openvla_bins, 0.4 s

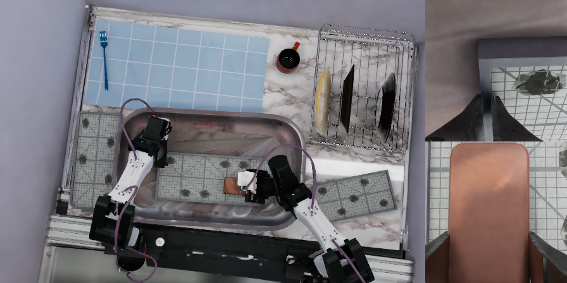R 103 145 1439, -81 3 58, 7 -99 15, 50. L -179 68 1483, 4 4 100, 100 6 -4, 7. Camera 1505, 0 -14 -99

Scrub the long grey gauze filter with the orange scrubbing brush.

118 131 128 128 128 128 30 128 128 128 128 128 128 0
